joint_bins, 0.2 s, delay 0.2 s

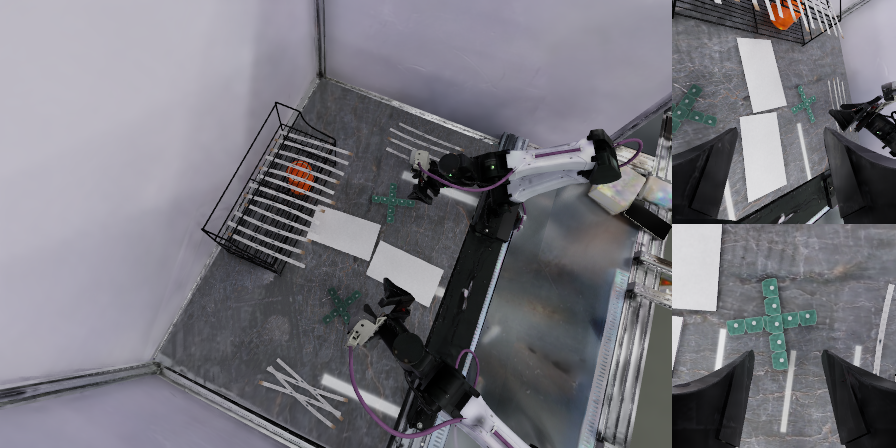R joints 23 57 33 -17 12 7, 273 -219 126, 77 11 -63, 17 -99 3, 64. L joints -19 48 51 -26 12 -37, 257 160 286, 78 -49 -38, -17 -76 62, 81. Camera 305 291 1142, 12 -28 -95, -91 -42 1

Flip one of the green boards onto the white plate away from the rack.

126 142 121 144 121 125 184 123 130 117 130 122 116 255
